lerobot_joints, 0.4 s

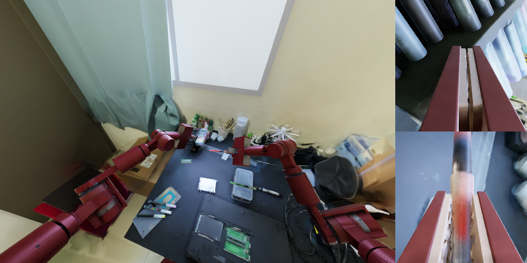R joints 145 -77 -112 -76 40 76 -69, 604 -174 128, 56 41 -72, 82 -13 56, 7. L joints 21 101 -31 -38 -47 35 -89, 720 34 137, 59 -55 -59, 43 -40 81, 0. Base. Camera 128 0 707, 75 1 -66, 1 -100 0
{"right_j1.pos": 144.6, "right_j2.pos": -77.4, "right_j3.pos": -111.5, "right_j4.pos": -76.0, "right_j5.pos": 39.8, "right_j6.pos": 75.7, "right_j7.pos": -68.9, "right_grip.pos": 9, "left_j1.pos": 21.1, "left_j2.pos": 100.9, "left_j3.pos": -31.0, "left_j4.pos": -38.2, "left_j5.pos": -47.0, "left_j6.pos": 35.2, "left_j7.pos": -88.7, "left_grip.pos": 0, "forward.pos": 0.0, "left.pos": 0.0, "turn_left.pos": 0.0}

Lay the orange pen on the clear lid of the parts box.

{"right_j1.pos": 140.9, "right_j2.pos": -71.1, "right_j3.pos": -104.0, "right_j4.pos": -80.8, "right_j5.pos": 50.5, "right_j6.pos": 88.6, "right_j7.pos": -65.8, "right_grip.pos": 1, "left_j1.pos": 21.1, "left_j2.pos": 100.9, "left_j3.pos": -31.0, "left_j4.pos": -38.2, "left_j5.pos": -47.0, "left_j6.pos": 35.2, "left_j7.pos": -88.7, "left_grip.pos": 0, "forward.pos": 0.0, "left.pos": 0.0, "turn_left.pos": 0.0}
